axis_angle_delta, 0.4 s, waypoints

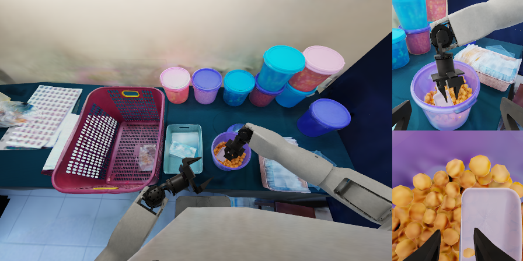R 384 -129 95, -33 27 -91, 63 77 0, 34. L 271 25 324, 49 -85 -20, -87 -50 0, 89. Base. Head 0 63. Camera 160 59 893, 44 0 -90, 0 -100 0

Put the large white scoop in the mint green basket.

right position: -0.1 0.0 0.0; rotation: -0.55 0.62 0.56 0.4; gripper: 0.0
left position: 0.0 0.0 0.0; rotation: -0.33 0.94 -0.06 0.1; gripper: 8.9
